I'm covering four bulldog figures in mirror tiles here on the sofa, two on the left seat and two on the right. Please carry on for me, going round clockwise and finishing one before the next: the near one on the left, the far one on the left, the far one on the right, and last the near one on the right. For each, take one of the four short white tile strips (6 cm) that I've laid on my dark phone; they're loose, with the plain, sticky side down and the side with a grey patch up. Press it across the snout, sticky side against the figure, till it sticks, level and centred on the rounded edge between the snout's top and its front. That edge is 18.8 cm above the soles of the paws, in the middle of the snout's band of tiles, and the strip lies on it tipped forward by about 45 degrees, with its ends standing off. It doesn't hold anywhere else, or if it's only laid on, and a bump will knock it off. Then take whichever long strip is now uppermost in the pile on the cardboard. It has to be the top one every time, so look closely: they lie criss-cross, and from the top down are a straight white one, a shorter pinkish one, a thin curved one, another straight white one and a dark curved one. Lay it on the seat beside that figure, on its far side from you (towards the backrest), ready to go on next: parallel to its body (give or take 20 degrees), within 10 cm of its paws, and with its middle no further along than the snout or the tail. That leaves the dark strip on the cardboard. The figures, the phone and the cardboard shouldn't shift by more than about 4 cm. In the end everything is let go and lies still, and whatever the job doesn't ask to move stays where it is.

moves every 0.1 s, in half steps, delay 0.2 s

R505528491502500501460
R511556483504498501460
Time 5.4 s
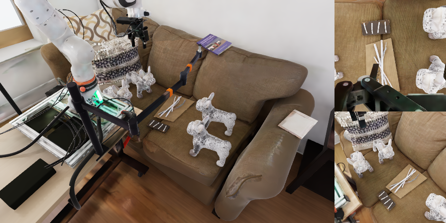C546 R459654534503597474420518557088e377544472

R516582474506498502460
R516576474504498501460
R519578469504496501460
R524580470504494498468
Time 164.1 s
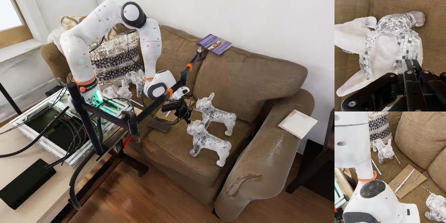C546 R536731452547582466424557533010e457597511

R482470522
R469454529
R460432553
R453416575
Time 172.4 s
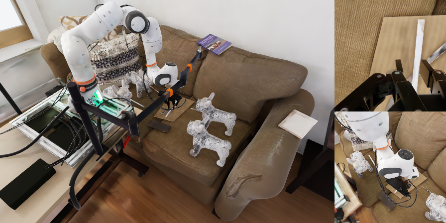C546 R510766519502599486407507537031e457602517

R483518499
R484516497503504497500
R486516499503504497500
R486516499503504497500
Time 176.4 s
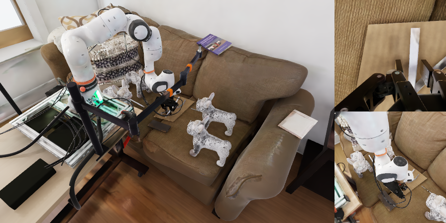C546 R505778518503599488408507539031e459612517

R496498502
R496498502
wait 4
R498498499500500500470
R498498499500500500470
R500498500500500500472
R500498500500500500482
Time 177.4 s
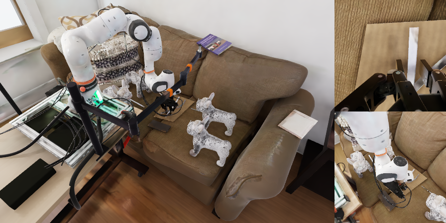C546 R505778518502599488408507539024e459612517

R500498500500500500490
R500498500500500500490
R500498500500500500490
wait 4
R500492500
R500488500
R498476499
R496464499
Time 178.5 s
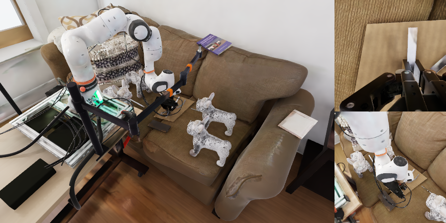C546 R505778518502599488408507539011e459612517

R493422497500506500490
R491384492498510499490
R484396485497526497490
R479420475495540496490
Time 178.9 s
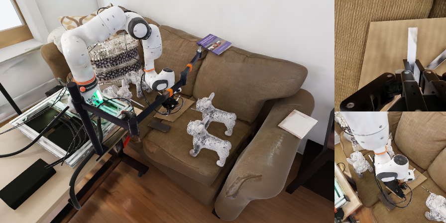C546 R506773518503599488409507540011e458608516

R473454470495552496490
R473480470494556495490
R476494473492556494490
R480496474492556494490
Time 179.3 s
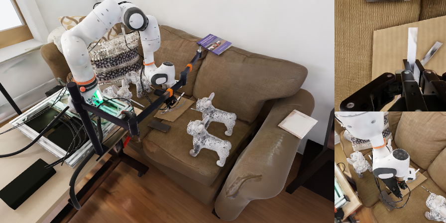C546 R505762516502599488417508556011e456597516

R486496476493558492490
R489496476493558492490
R490494474493558492490
R490494474492558491490
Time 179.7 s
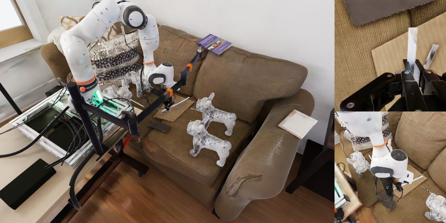C546 R502762513500599486436511576011e454597518

R490496474492558491490
R490496474491558492490
R492496475492558494490
R492498475492558491490
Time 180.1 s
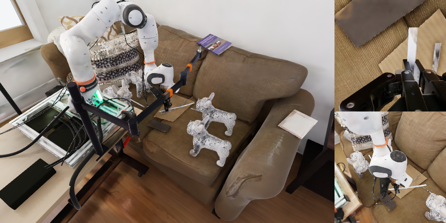C546 R500762510498599484461514591011e453597520

R493498474492558491490
R493498474492558491490
R493500474492556491490
R493500474492556491490
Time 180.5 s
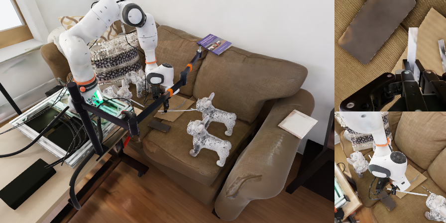C546 R498761507496598483488517598011e452597522

R494502472492558491490
R494502469492558491490
R521506458492554491490
R547510445491552492490
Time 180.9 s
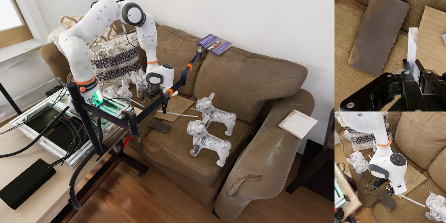C546 R497761504493598483516518597011e451597523

R552512452492538494490
R570518454495526493490
R582524458497516495490
R593526454497512495490
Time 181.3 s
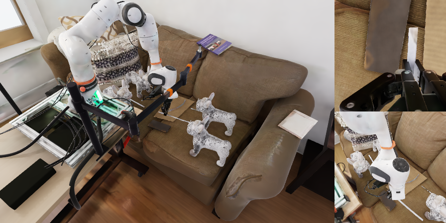C546 R500760497491598482538521590011e452598523

R581526460498508496490
R584526460497504497490
R587528459
R598528455
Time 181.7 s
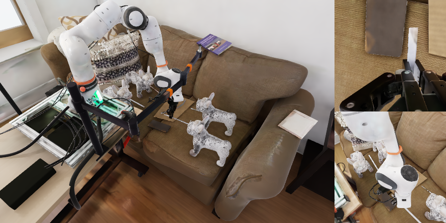C546 R510761491491598482544520588011e455602520

R584526462
R587528459
R589528459497496497490
R598530455497496497490
